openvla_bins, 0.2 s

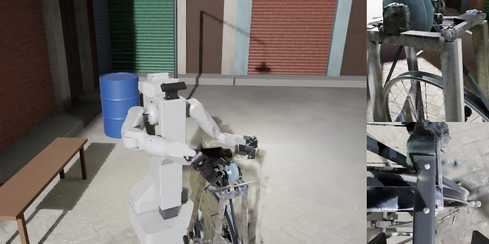R 176 319 1665, 54 69 48, 37 31 -87, 59. L 367 213 2040, -51 35 -78, -86 -17 49, 89. Base. Head 0 41. Camera 1840, 0 -94 -34

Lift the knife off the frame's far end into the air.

136 146 144 131 126 131 169 128 128 128 128 128 128 255 128 128 128 128 128
